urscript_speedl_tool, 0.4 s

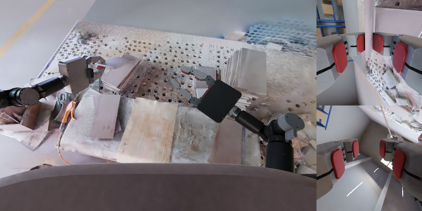R 82 531 438, -75 0 66, -58 47 -66, 53. L -314 624 601, 28 49 82, -16 87 -47, 13. Base. Camera 805, -1 88 47, 100 1 0

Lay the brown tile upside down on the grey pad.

speedl(in_tool([0.000, 0.000, 0.000, 0.00, 0.00, 0.00]), a=5) # right
rq_move(133) # right
speedl(in_tool([0.000, -0.151, -0.036, 0.00, 0.00, 0.01]), a=5) # left
rq_move(226) # left
set_base([0.000, 0.000, 0.000])
